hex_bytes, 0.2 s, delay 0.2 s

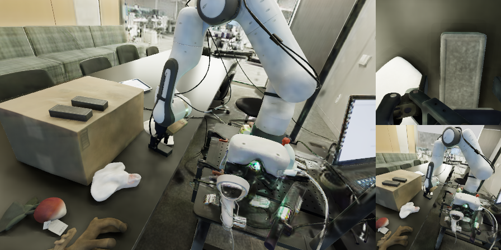R -56 621 762, 0 100 -1, -51 -1 -86, 86. Camera 644, 8 52 85, 99 -14 0

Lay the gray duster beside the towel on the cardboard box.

8018018078038067FCB40
